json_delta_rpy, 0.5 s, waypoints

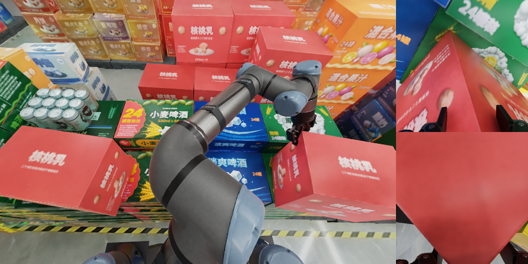R 132 -734 1107, 26 35 -90, 52 -84 -18, 67. L 415 -471 1115, -29 -34 -90, 52 -84 15, 60. Camera 90 -10 1671, 56 -4 -83, -4 -100 2

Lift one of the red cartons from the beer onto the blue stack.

{"right": {"rotation": {"roll": 0.5, "pitch": -0.1, "yaw": 0.5}, "grip": 0.31}, "left": {"position": {"x": -0.1, "y": -2.0, "z": 4.0}, "rotation": {"roll": -0.5, "pitch": -0.3, "yaw": 0.4}, "grip": 0.20}}
